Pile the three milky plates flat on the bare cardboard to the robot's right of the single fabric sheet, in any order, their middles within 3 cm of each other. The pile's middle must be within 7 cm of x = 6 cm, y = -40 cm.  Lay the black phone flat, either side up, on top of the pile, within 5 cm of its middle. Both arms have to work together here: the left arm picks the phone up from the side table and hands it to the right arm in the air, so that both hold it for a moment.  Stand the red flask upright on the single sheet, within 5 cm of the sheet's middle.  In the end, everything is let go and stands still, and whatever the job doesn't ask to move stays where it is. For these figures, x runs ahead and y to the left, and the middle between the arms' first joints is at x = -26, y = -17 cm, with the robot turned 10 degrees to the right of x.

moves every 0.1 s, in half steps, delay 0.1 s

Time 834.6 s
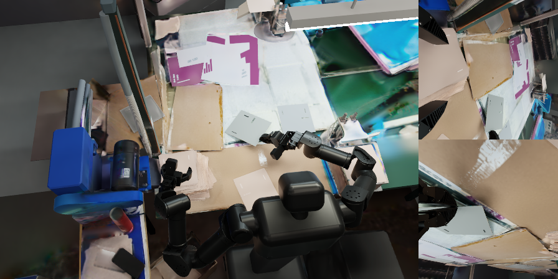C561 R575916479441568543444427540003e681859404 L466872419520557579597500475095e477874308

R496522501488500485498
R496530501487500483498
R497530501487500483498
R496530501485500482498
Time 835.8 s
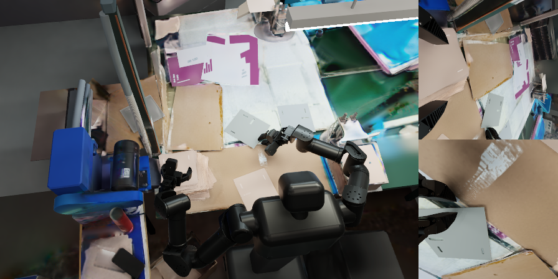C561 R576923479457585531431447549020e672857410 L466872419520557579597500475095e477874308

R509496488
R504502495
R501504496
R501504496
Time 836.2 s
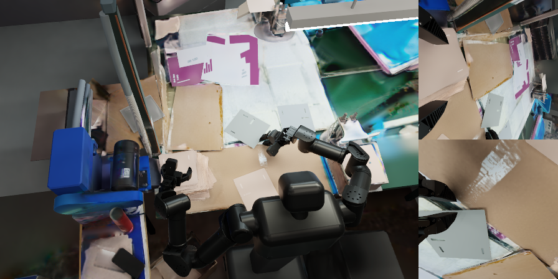C561 R578922478457585531431447550020e674857409 L466872419520557579597500475095e477874308

R501504498
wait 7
R494508504
R488516509500496500500
R481516512
R481510519
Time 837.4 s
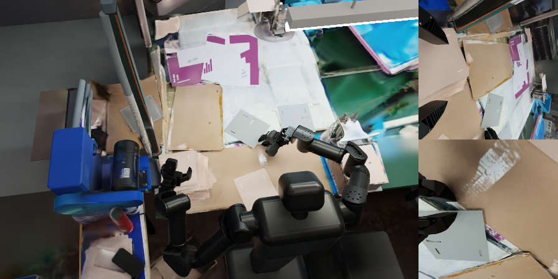C561 R576925478456585530431447549020e672857410 L466872419520557579597500475095e477874308

R479504518
R484502515
R492502510501498498481
R499500504501498498481
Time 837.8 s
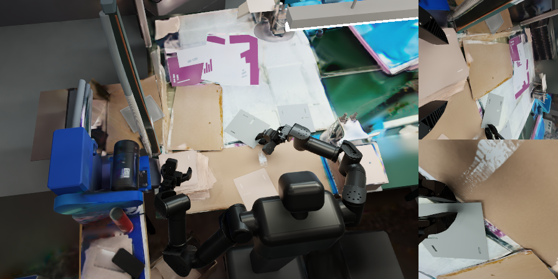C561 R572925481456585530431447548018e667858412 L466872419520557579597500475095e477874308

R503500503501500498485
R502502501501500498485
R505492498504500506485
R508484496509500512490
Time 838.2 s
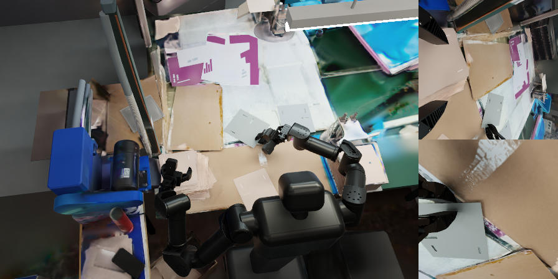C561 R572925481455584530430446547015e668857412 L466872419520557579597500475095e477874308

R513468494514502520486
R514454490520500528491
R514462490517500523493
R509474493511500517500
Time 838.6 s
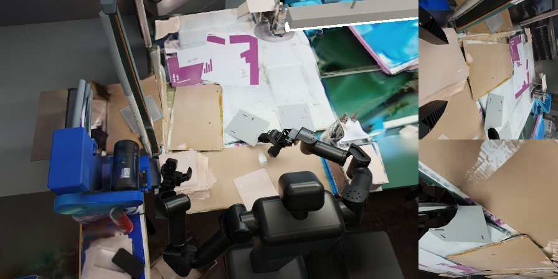C561 R574919480444573539440432541005e677859407 L466872419520557579597500475095e477874308

R499482496505500510500
R502492501
R499494502
R499494504
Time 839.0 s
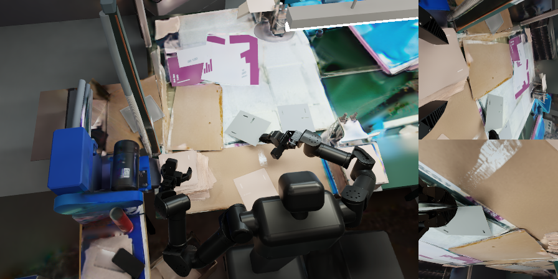C561 R575916479440568541444427539003e680859405 L466872419520557579597500475095e477874308

R499494504
R499494504
R499496502
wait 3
R499506502498500495498
R499514502495500490498
R497522503490500486498
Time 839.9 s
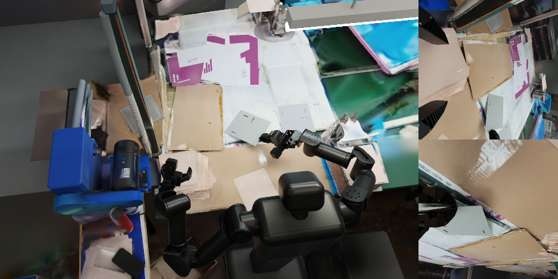C561 R574916480441570541442428539003e679859405 L466872419520557579597500475095e477874308

R500532500487500483498
R497530501488500481498
R497530501488500481498
R497526501489498483498
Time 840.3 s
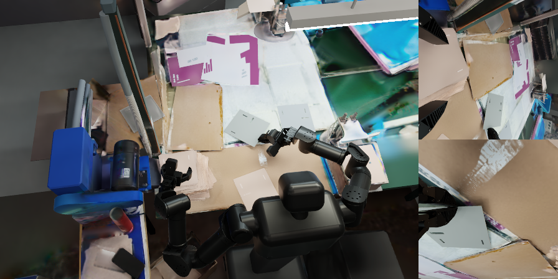C561 R574921480450580535434439545002e674858409 L466872419520557579597500475095e477874308

R499522502492498487500
R504512501496500492520
R505506498499500497520
R513500492498500499517
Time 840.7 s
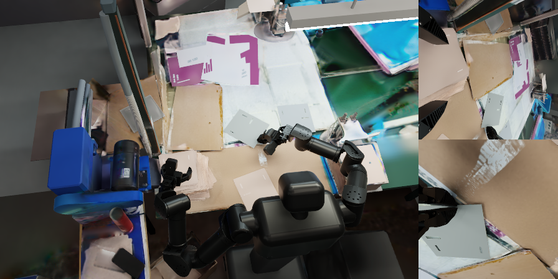C561 R573924481456584531430446547008e669857411 L466872419520557579597500475095e477874308

R517498487498500499507
R519496488
R517494487
R512498491
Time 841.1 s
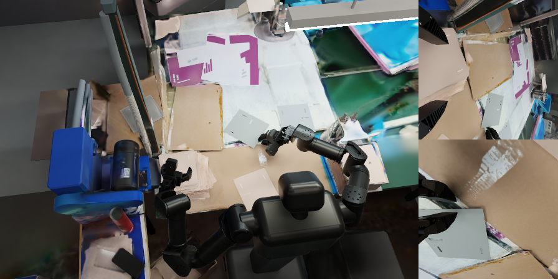C561 R576923479456584530430446547020e672857410 L466872419520557579597500475095e477874308

R504502495
R501504496
R503504499
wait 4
R492508499
R484516498500496500500
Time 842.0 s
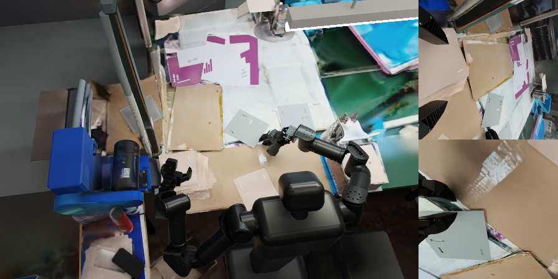C561 R577923478456585530430447548020e673857410 L466872419520557579597500475095e477874308

R474516501
R473514509500496500500
R473506511
R479504512
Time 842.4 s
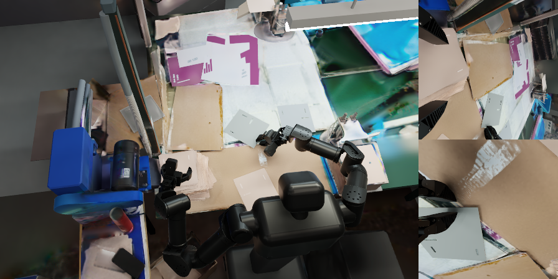C561 R572925479455584529429446546020e669858411 L466872419520557579597500475095e477874308

R489504507501500498481
R497504501501500498481
R500500500501500498486
R500500500500500500486
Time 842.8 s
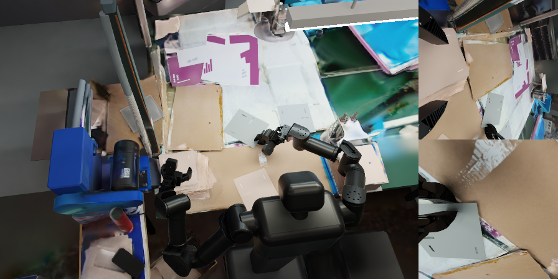C561 R570925480455585529429447546015e666858412 L466872419520557579597500475095e477874308

R503492499504500506486
R504484495507500511490
R512468491513500522488
R512452491519500530491
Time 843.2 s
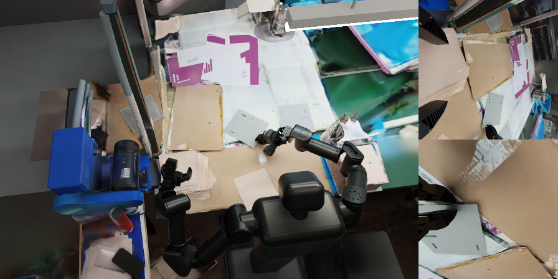C561 R571923480450580532432440543009e670858410 L466872419520557579597500475095e477874308

R513462492515500523494
R505472491511500517500
R499484496505500508500
R500500500
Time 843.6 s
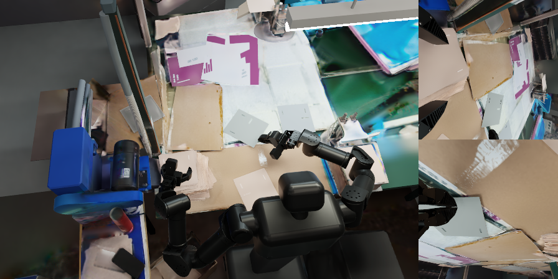C561 R573917478439569539442427537000e679860405 L466872419520557579597500475095e477874308

R500500500
hold
hold
hold
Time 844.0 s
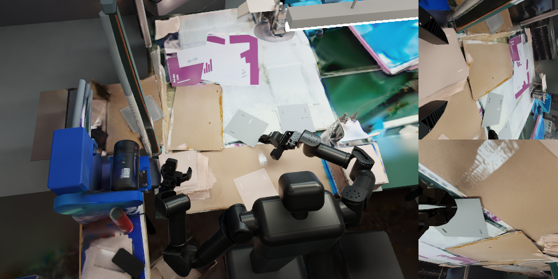C561 R574917478439569540442427537000e680860405 L466872419520557579597500475095e477874308

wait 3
R498500499498500495514 L507504511
R499504497493500491509 L512506521
R492504497489498483526 L529514551501498503493
R493510495485496477520 L539522574501496504493
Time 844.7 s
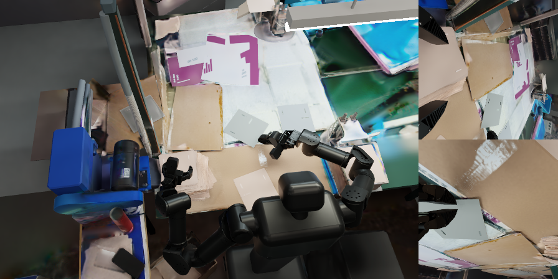C561 R574918478443573537438432540010e678859406 L467873423519558580597501477094e477875312

R487510500485498476516 L563528597501500504486
R492516505486500474507 L569530614502498505489e502522594
R490516505484500475500 L573534622503498503485e511522600
R491516507484500475500 L572536619503498503489
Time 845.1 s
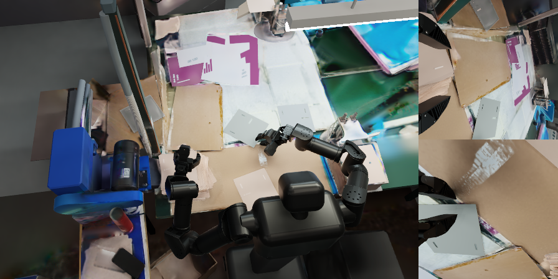C561 R572921477457586527427449546028e669857412 L477879443513557581598505481081e478879328

R493514508487500478500 L573536622502498505485
R494514506488500481500 L576534621502498505489
R498514506493500489500 L574536618501498504486
R497512503 L576540619500498506491e534496593
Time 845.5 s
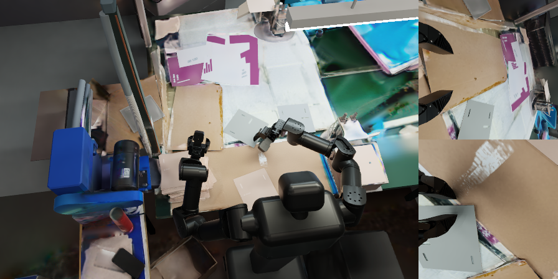C561 R571924478470594519421465550028e658854416 L490887467508557582598510484065e484883348

R502514501 L574546614499500508489e535490587
R497512497 L574552607497500508493
R499508497 L575562597494502511493
R499506497 L578568590491504512500
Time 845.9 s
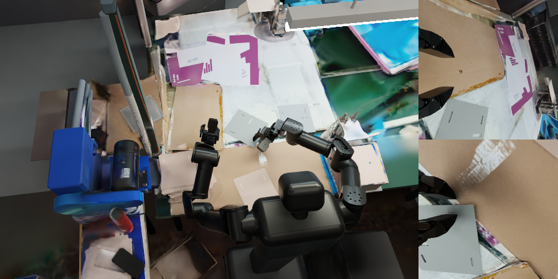C561 R570925479470594519421465550028e657854416 L505897490503558582598515486054e493882365

R501506498 L571572579491504514500
R501506496 L570574570489506513500
R501506496 L552566555491506512500
R501506496 L536558541495504509500
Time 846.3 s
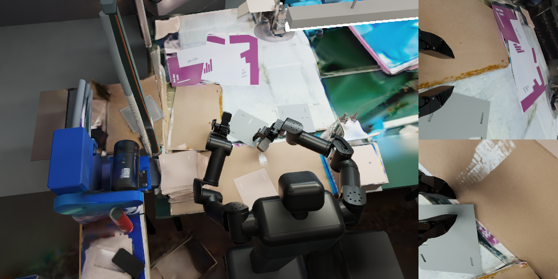C561 R570925479470594519421465550029e656854416 L519911505500563578596523481051e503879379

R501506496 L515550523
R501506496 L505546510
R501506496 L496534501
R501506496 L498526495
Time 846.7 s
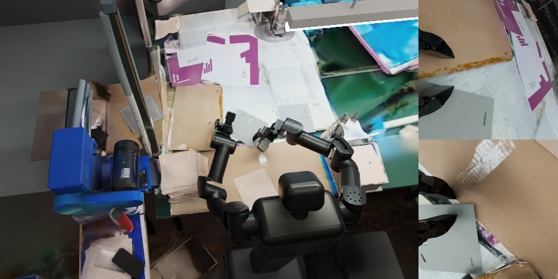C561 R570925479470594519421465550029e656854416 L522921510499564577595525480051e507878382

R501506496 L500518494e489498496
R501506496 L497520490e487498495
R501506496 L497520490
R501506496 L497520490
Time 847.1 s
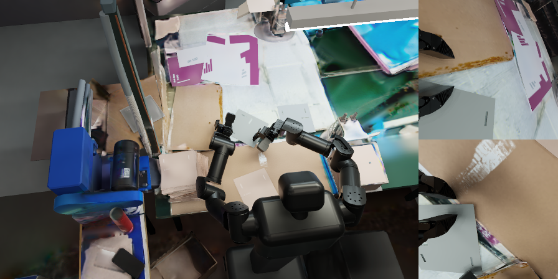C561 R570925479470594519421465550029e656854416 L522922510500563578595525480051e506878382

R501506496 L498520489
R501506496 L498520489
R501506496 L497520490
R501506496 L497520490
R501506496 L497520490
R501506496 L497520490
R501506496 L497520490
R501506496 L497520490
R501506496 L497520490
R501506496 L497520490
R501506496 L498520489
R498502499 L498520489
R493498502 L497520490
R490500505 L497520490
R487500508 L497520490
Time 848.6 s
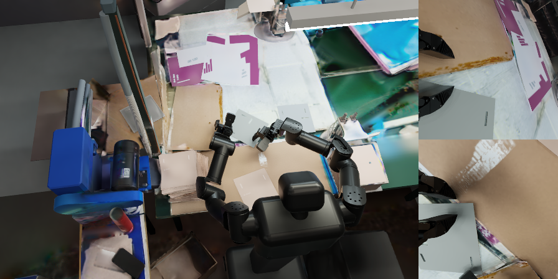C561 R569925479470594518421465550029e655854416 L522922510500562578595525480051e506878382

R489498507503500503500 L497520490
R492496504504500506500 L497520490
R495494502508500513500 L498520489
R495492502511500517500 L498520489
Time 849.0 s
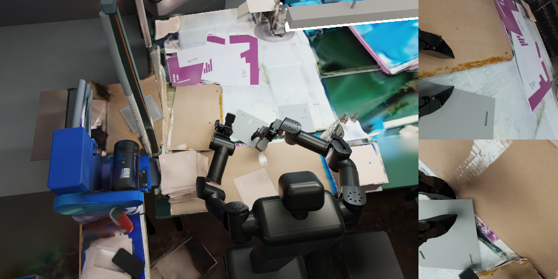C561 R568926480468592521422462549029e655855416 L522922510500562578595525480051e506878382

R496490499510500519500 L500520489
R496490499510500519500 L500518489
R496490501510498519500 L500518489
R496488501511498517500 L500520489
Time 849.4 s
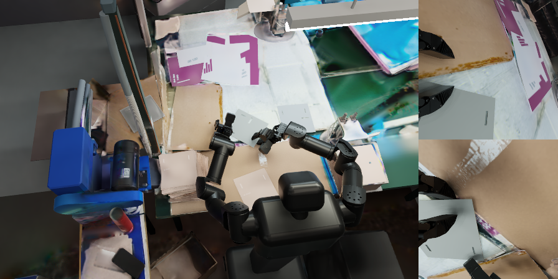C561 R568925480457586527427449546029e662858413 L522922510499562578595525480051e506878381

R496488501511500517500 L500520489
R493488502510500519500 L500518489
R493488502512500519500 L500518489
R493488502512500519500 L502520490
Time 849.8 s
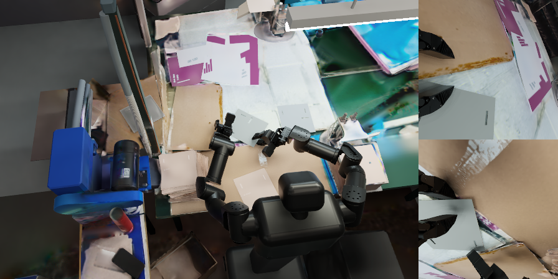C561 R567924481447578534434437541029e668860410 L521922510499562578595526481051e506878381

R493488502509500516500 L502520490
R493488502508500513500 L502520490
R499488497505500508471 L502520490
R506488494501498503471 L502520490
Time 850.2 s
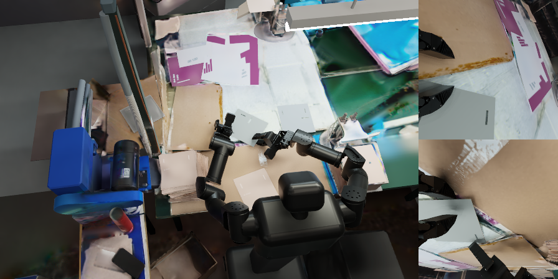C561 R567924480440570538441429537025e671862407 L521922510499562578595526481051e506878381

R503486499501498503479 L502520490
R499490502502500501488 L502520490
R499494502500500500488 L502520490494500500500
R499494502500500500489 L502520490494500500500
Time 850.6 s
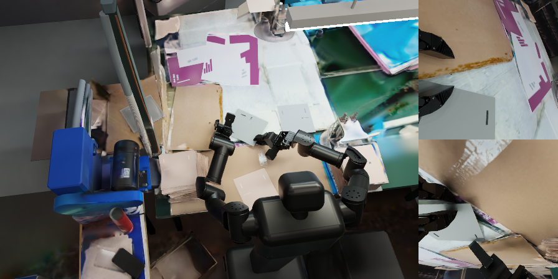C561 R568923480439569538441428537013e673862407 L521921510499562578595526481051e506878382

R499496502 L502520490
R499496502 L502520488
R499496502 L502520488
R499496502 L502520490
R499496502 L502520490
L502520488
L502520488
L502520488
L502520488
L502520488
L502520488
R500484500502500505490 L503510492
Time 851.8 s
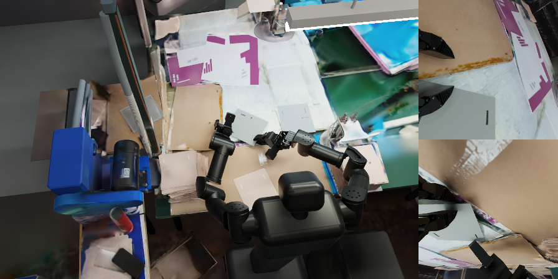C561 R568922480439570538441428537012e673862407 L521921510499562578595526481051e506878382

R503470499505502508490 L505500498
R512446485510504514490 L502484507496500499500
R523432472512506519491 L500468519501500496500
R541428445516510525493 L493470544509496493500
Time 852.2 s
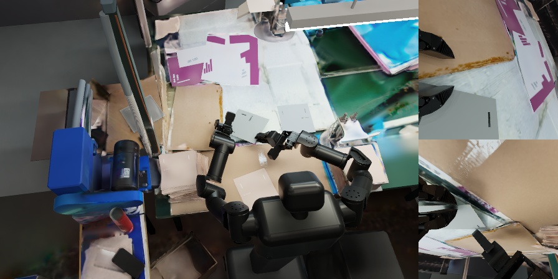C561 R569913479435562544448421534007e679862403 L521920510499565576595525480051e507876384

R551428423519512530495 L491480565515492488500
R564458398513518522500 L488500562514492490500
R574480389510524514500 L486506557512494491500
R574504378504524508500 L489518536506496496500
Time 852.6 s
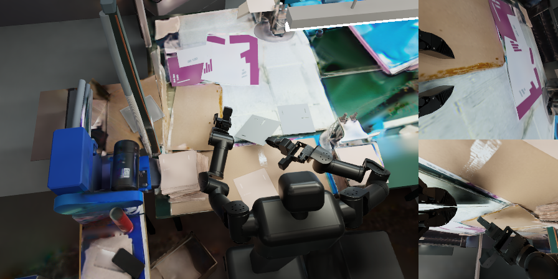C561 R582900465432543560466410527002e697861388 L520919521500558582597520486051e511873388

R578520379499526504500 L493522521
R578528377495528502499 L497518508e500486511
R578530377495528502499 L501508504e494490506
R577530381496528501499 L496506501
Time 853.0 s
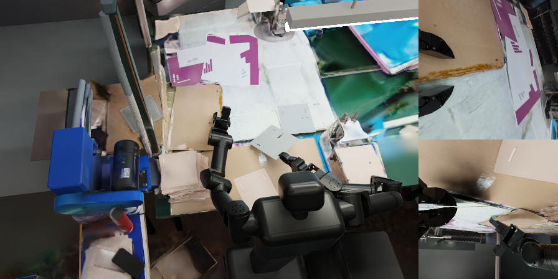C561 R599901443445539574475408531002e708859371 L519922525500556583598518487051e513870391

R576532383494528500499 L496506499
R565542396490524498499 L496506499
R558552410484520496499 L497506497
R537572439474512491499 L499506497
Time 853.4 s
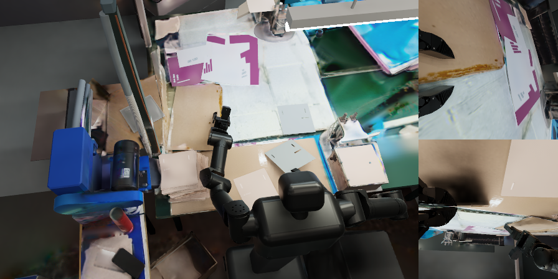C561 R614906424460541582481409536002e710860360 L519922526500556583597519487051e513869392

R520598456463506485499 L499506497
R510578478471502487500 L499506497
R506554489479500493495 L499506497e489492502
R503528492489500496514 L499506497e487492502
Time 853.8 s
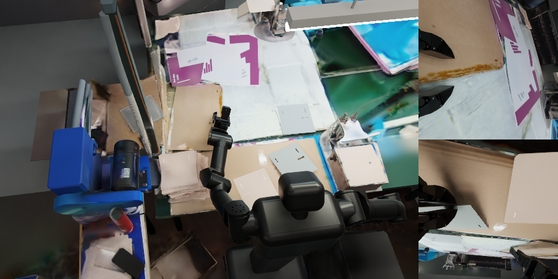C561 R617920417467558575477419553008e709863357 L519922526500556583598518488051e513869392

R503514491495500496513e499504485 L499506497
R503506492498500499511e502502484 L499506497
R504506495498500499505 L499506497
R503502499 L499506497
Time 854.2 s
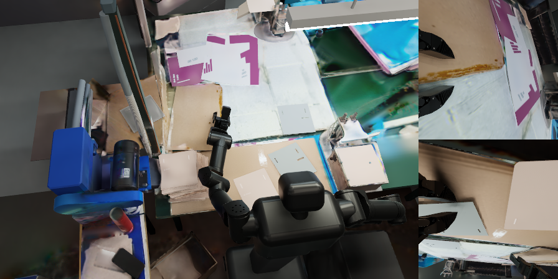C561 R618922416468561572475421556019e709864356 L519922526500556583597519487051e511868392

R501502496 L499506497
L499506497
R501502498 L499506497
R501502498 L499506497
L499506497
L499506497
L499506497
L499506497
L499506497
L499506497
R504500489 L499502497
R508498477 L498498499500496500500
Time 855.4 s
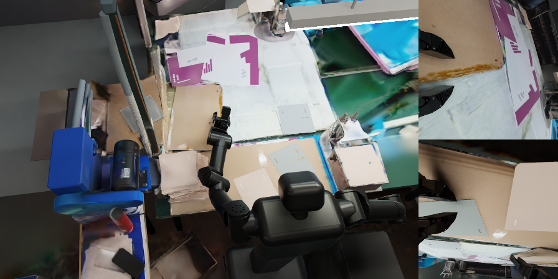C561 R618922416468561572475421556020e710863356 L519922526500556583597519487051e511868392

R511492474 L492496499
R511482476 L487496500
R508466496504500501500 L479496499
R505454517 L474496501
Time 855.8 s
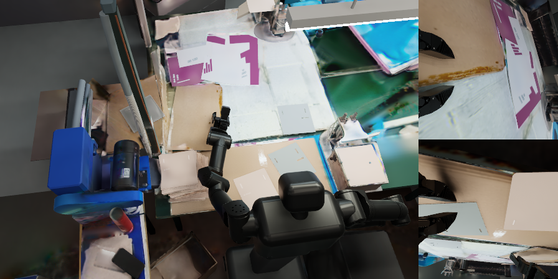C561 R620920411468561572475421556020e711860354 L517922525499556583598519489051e511868392

R506464547506498502500 L474496501
R507478570509496503500e514462520 L468496501
R513484600512496502505e514456526 L474496501
R515488618514494503505 L482496502
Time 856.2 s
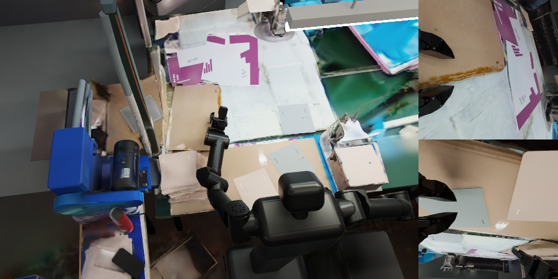C561 R621916420465559573475419554021e714854358 L515923525500556583598518488051e509868392

R522484640512498502506 L487496502
R530484647506502500500 L487496502e489490502
R536478649499510497500 L494484500e485490501
R543482645489518494500 L500472500
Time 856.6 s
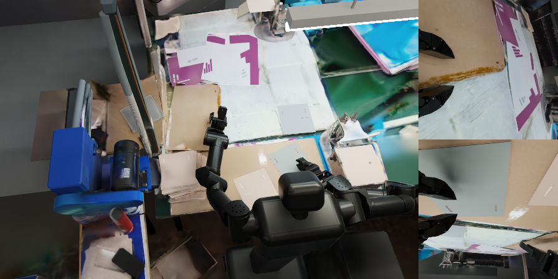C561 R625915445464558573476418552026e714849365 L514923525499556583598518489051e508867391

R543478641481526493500 L514470484498506510500
R549478637477532492500 L522474468496514516500
R544476624479532494500 L534480453496520522500
R542478613477530494500 L539482444494522528500
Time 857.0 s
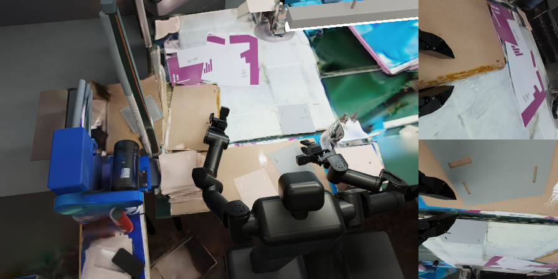C561 R634914471480571567482430569027e707856376 L514919519497559581595527483051e502868389

R536492596481524493500 L538486454494520521500
R527504584487520495500 L532486469497516514500
R516536555491512497500 L521490484500508506500
R506550536 L517494495
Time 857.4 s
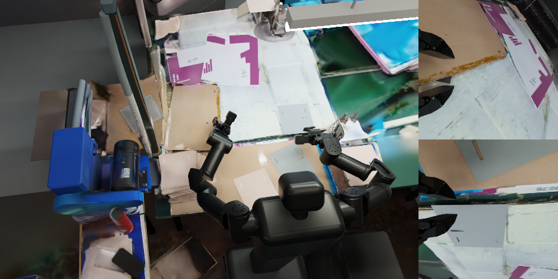C561 R640915488493580559492441580027e698860388 L518917511497562579588540472051e496868385

R503550516 L511496500
R502540505 L510496502
R499524502 L510494502
R500518500 L512494502
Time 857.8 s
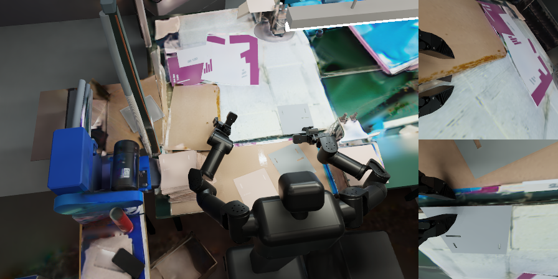C561 R641923491494581559492441580027e694863390 L519917511497562579587540472051e496868384

R500508500 L510494502
L506496502
hold
hold
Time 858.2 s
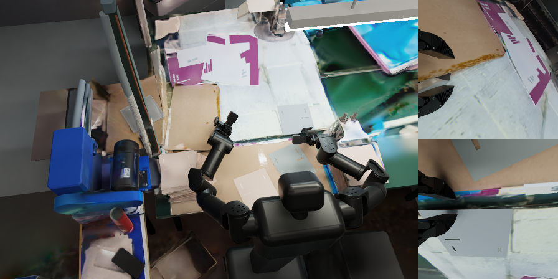C561 R641925491494581559492441580027e694863390 L520917511498561579587540472051e496868385

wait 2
Re505476515
Re511450527
Re508454524
hold
